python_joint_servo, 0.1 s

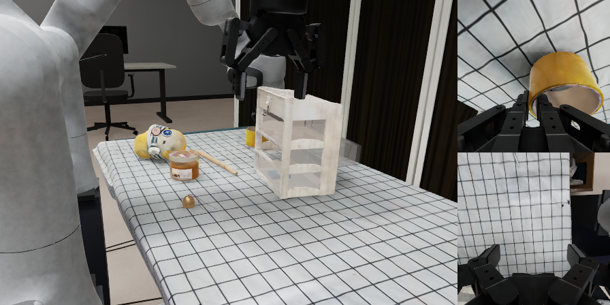R joints 1 -41 -1 -154 1 111 45, 321 -243 298, -4 2 -100, -100 0 4, 85. L joints 1 38 16 -109 42 159 45, 659 462 56, 22 45 -87, -90 44 0, 9. Camera 93 -716 372, 32 90 -29, 94 -33 1
right.servo_j([0.019, -0.714, -0.015, -2.691, 0.016, 1.943, 0.786])
right.gripper.move(0.085)
left.servo_j([0.014, 0.657, 0.277, -1.897, 0.733, 2.779, 0.789])
left.gripper.move(0.009)

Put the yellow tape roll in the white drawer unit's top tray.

left.servo_j([0.028, 0.558, 0.248, -1.926, 0.704, 2.713, 0.847])
left.gripper.move(0.000)
